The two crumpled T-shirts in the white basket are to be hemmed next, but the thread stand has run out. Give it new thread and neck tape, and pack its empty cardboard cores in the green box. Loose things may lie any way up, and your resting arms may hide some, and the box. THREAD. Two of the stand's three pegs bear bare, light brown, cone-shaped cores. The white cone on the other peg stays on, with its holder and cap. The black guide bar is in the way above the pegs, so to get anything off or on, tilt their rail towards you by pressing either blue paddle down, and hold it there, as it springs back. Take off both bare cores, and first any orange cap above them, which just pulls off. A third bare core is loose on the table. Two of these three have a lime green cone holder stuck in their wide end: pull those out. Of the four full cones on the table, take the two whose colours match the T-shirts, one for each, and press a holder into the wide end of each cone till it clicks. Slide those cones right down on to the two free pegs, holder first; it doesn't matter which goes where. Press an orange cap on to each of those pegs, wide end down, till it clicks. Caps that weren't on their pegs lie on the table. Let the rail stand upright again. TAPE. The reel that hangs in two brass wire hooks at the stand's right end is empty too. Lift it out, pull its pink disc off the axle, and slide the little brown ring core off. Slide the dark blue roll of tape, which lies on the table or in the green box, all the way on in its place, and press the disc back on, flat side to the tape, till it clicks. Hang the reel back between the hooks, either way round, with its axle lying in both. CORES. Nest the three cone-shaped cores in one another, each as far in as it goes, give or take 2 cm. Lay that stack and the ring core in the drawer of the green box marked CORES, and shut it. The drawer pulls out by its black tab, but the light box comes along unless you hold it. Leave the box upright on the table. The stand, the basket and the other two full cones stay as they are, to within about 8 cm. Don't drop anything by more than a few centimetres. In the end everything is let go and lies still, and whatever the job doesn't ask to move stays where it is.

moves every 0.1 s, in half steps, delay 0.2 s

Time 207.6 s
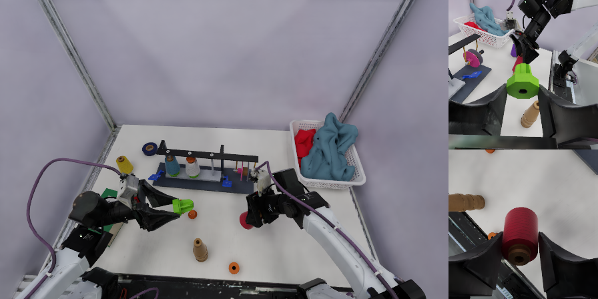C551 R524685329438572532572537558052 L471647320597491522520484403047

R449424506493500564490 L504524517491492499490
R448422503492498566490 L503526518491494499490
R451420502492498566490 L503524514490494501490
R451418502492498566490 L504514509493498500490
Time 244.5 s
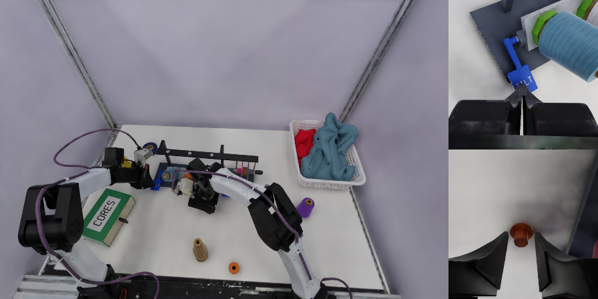C551 R489715348473596504515500599042 L429706372556569546579471447000

R500500500500500500460
R498498499500500500472
R498496499499500502482
R499496502499500502482
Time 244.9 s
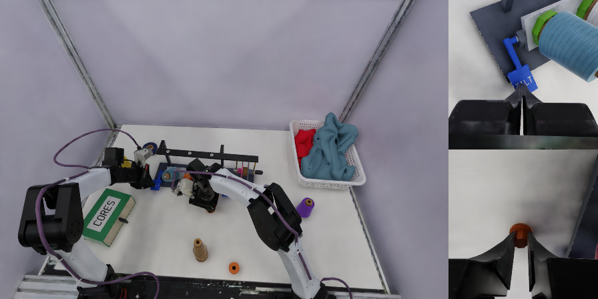C551 R489716348473596505516500599019 L429706372556569546579471447000

R499496502499500502482
R497496498
R497496498
R497468486500498500490
R496440472
R497406479513492491490
R497370493521486485490
R487342513535478482490
R486330526541474481490
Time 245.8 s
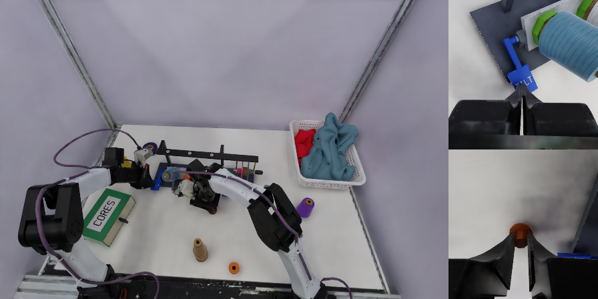C551 R491713346480598505516499599019 L429706372556569546579471447000

R501348524543472477490
R515370521542472474490
R521406516543470477490
R518418513546470484490
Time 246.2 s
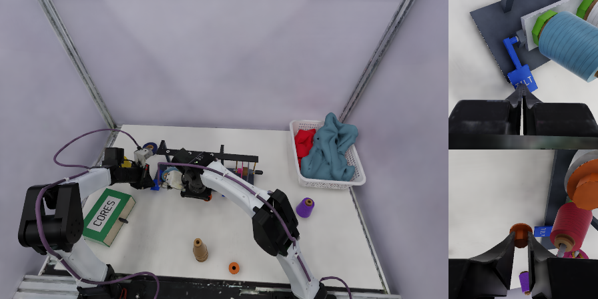C551 R487693352485596522507478597019 L429706372556569546579471447000

R508422514551468494490
R497420519557468503490
R484424530560468510490
R476430539563468513490
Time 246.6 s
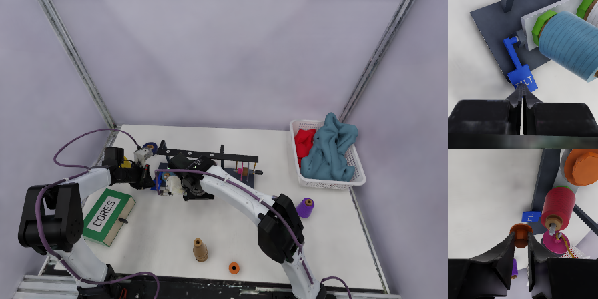C551 R492689352492593536493464593019 L429706372556569546579471447000

R472444544551474513490
R475454543539480513490
R474456541530486512490
R481462533524490510490
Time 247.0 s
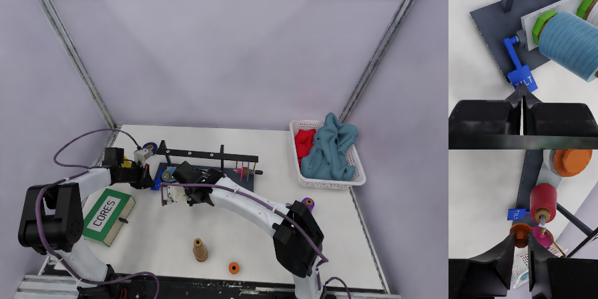C551 R492687356486585551484447584019 L429706372556569546579471447000

R488464530519492507490
R492466528517492506490
R491466525516492508490
R491466525516494508490
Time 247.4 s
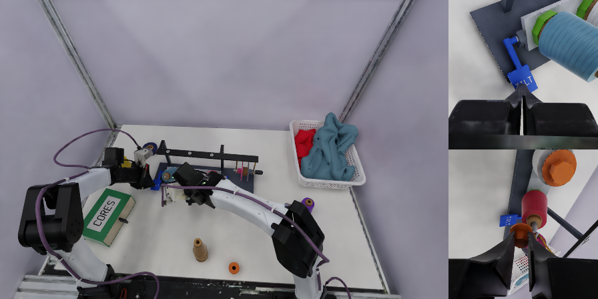C551 R490688358483583554483444581019 L429706372556569546579471447000

R492462524516494508490
R492460524515496507490
R491458522514496509490
R491458522514496509490
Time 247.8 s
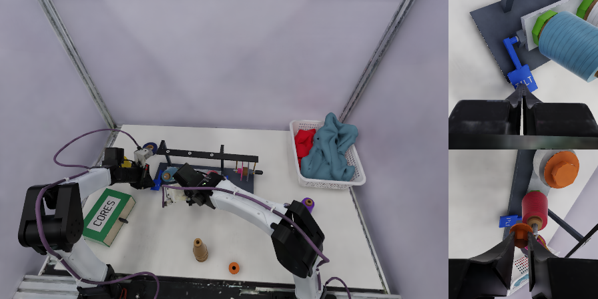C551 R490689358483582554481444580019 L429706372556569546579471447000

R493460522514496509490
R492460521514496509490
R492462521514498509490
R490466515512500510490 L498504499
R490472512511500509490 L498508499
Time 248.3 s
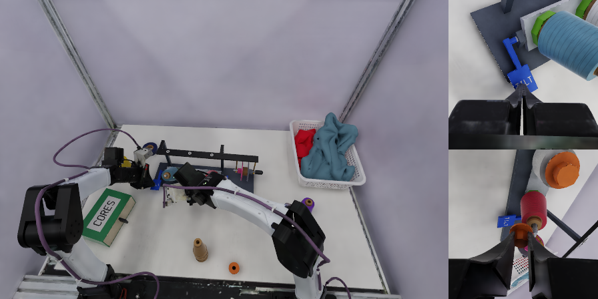C551 R491687359482582555479443579019 L429705372556569546579472446000

R491480511507502507490 L500510500
R500502496 L502508501
R506532480489500491490 L503502502
R507538478486498489490 L502500504
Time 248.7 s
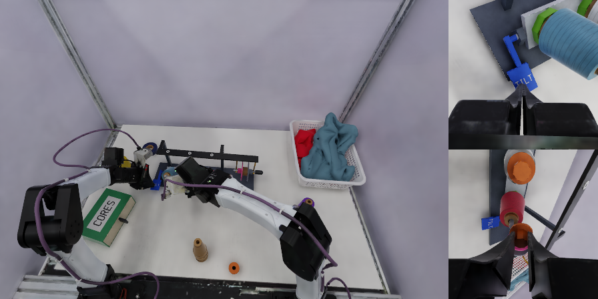C551 R488679364475573563486432572019 L429706371555570545580471447000

R508538479486500489490 L502500504
R511538483486500489490 L502500504
R507534485489500491490 L502500504
R503524488492500495490 L502500504
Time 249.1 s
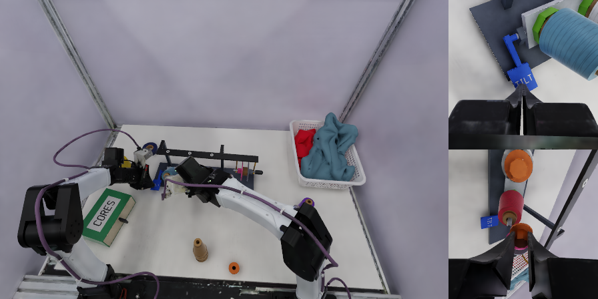C551 R489680363477575562484434574019 L429706371555570545580471447000

R500512493 L502500504
R496502495 L502500504
R495500497 L502500504
R495498497 L504500505
